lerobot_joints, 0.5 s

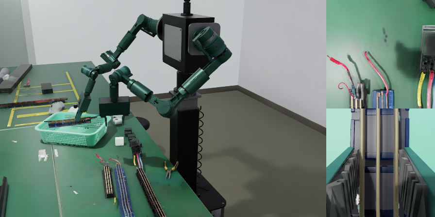R joints -61 65 55 -79 18 75 47, 576 -302 125, 42 -4 -91, -7 -100 2, 27. L joints 42 86 -52 -78 -50 94 40, 433 111 233, -7 -42 -91, -99 17 -1, 79. Torso joints 55. Base. Camera 790 1725 907, -34 -88 -34, -93 36 0
{"right_j1.pos": -60.5, "right_j2.pos": 64.6, "right_j3.pos": 55.0, "right_j4.pos": -79.1, "right_j5.pos": 18.5, "right_j6.pos": 74.7, "right_j7.pos": 46.5, "right_grip.pos": 34, "left_j1.pos": 42.4, "left_j2.pos": 86.1, "left_j3.pos": -51.8, "left_j4.pos": -78.3, "left_j5.pos": -50.1, "left_j6.pos": 94.1, "left_j7.pos": 40.0, "left_grip.pos": 99, "t1.pos": 54.6, "forward.pos": 0.0, "left.pos": 0.0, "turn_left.pos": 0.0}

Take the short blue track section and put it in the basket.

{"right_j1.pos": -61.9, "right_j2.pos": 65.7, "right_j3.pos": 54.8, "right_j4.pos": -75.6, "right_j5.pos": 17.0, "right_j6.pos": 69.7, "right_j7.pos": 46.0, "right_grip.pos": 20, "left_j1.pos": 42.4, "left_j2.pos": 86.1, "left_j3.pos": -51.8, "left_j4.pos": -78.3, "left_j5.pos": -50.1, "left_j6.pos": 94.1, "left_j7.pos": 40.0, "left_grip.pos": 100, "t1.pos": 54.6, "forward.pos": 0.0, "left.pos": 0.0, "turn_left.pos": 0.0}
